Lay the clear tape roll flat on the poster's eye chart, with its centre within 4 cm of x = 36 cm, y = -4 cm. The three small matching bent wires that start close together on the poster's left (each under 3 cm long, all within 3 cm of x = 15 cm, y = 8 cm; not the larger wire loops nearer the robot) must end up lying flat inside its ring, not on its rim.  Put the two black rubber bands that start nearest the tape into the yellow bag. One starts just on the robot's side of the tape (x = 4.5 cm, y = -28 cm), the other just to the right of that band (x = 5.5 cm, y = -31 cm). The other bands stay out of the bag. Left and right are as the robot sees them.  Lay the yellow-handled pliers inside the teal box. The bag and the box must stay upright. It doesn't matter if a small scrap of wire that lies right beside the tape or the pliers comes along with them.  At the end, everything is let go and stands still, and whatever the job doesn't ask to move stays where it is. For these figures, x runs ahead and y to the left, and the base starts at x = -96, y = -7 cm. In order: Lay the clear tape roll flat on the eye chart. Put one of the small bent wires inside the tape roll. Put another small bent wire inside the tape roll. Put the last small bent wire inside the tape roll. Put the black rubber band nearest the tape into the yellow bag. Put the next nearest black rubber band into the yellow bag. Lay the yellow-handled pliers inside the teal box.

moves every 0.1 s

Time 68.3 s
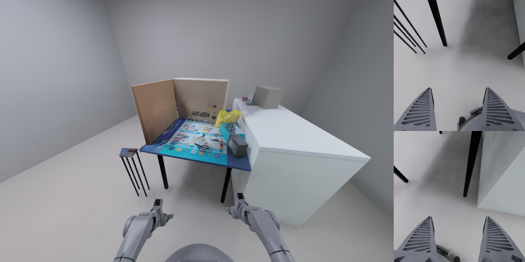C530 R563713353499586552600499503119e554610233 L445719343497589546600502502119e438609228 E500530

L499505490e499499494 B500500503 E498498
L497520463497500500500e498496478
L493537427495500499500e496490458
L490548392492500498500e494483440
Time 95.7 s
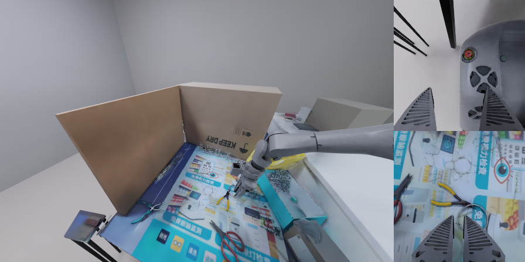C529 R556657342480598504522500597023e623538285 L436741245500597526600500501119e432584182 E500530

R501503497
R501502498
R502502498
R502503497
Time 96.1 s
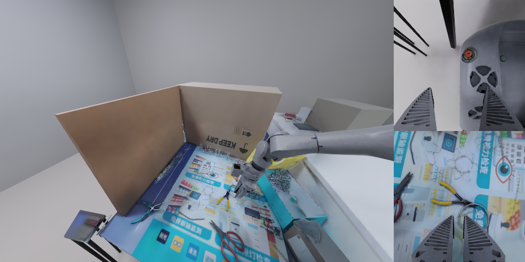C529 R557657342480598504522500598023e624539285 L436741245500597526600500501119e432584182 E500530

R502503497500498500500
R501503497
R501502498
R502502498
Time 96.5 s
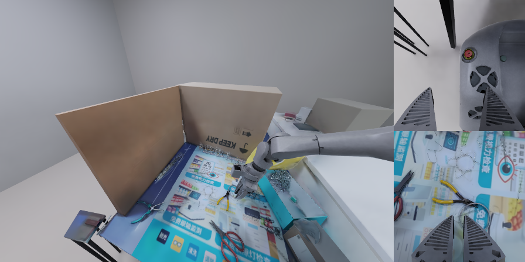C529 R557658341480598504520501598023e624539284 L436741245500597526600500501119e432584182 E500530

R502503498
R501503498500498500500
R501503498
R502501498
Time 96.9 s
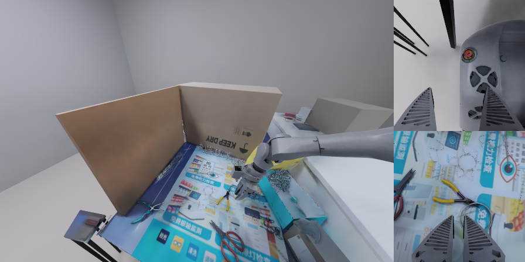C529 R557659340479598503519501598023e624539284 L436741245500597526600500501119e432584182 E500530

R502501499
hold
hold
hold
hold
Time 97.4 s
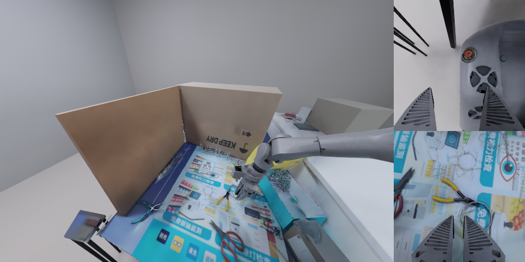C529 R558659340480598503519500598023e624539283 L436741245500597526600500501119e432584182 E500530

hold
R499506501e500502500
R499516503e497506503
R500518505e497507504
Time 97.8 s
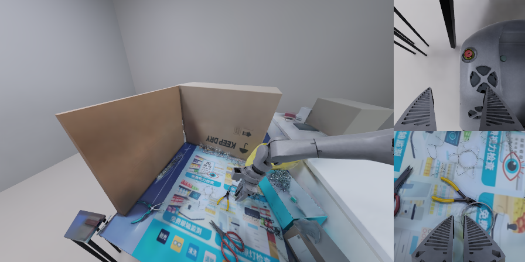C529 R557663340480598503519501598023e624540284 L436741245500597526600500501119e432584182 E500530

R500510503e498504502
R500502503
R500500503
R500499504
R500499504
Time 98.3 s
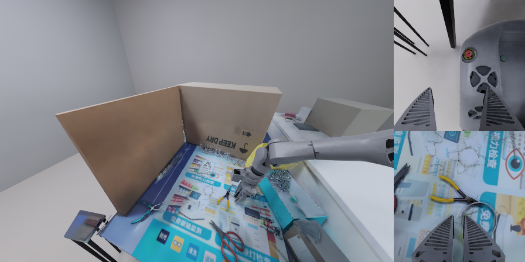C529 R557665340480598503518501598023e623541285 L436741245500597526600500501119e432584182 E500530

R500499503
R500500502
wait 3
R500499501
R501499502
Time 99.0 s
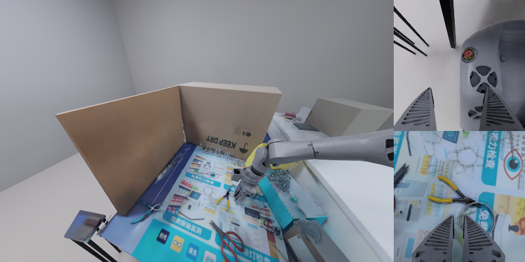C529 R557665341480598503519501598023e623541285 L436741245500597526600500501119e432584182 E500530

R501500502500500500477
R500500501500500500477
R499499500500500500494
R500500499
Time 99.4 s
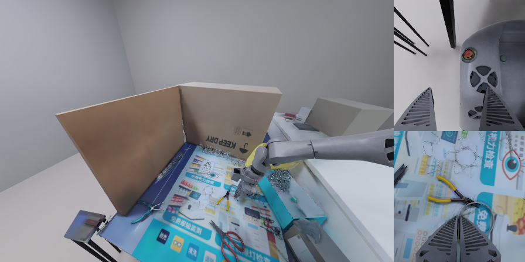C529 R557665342480598504519500598003e623541285 L436741245500597526600500501119e432584182 E500530

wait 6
R497490504
R494481508
R485474520
R478472529500502499498
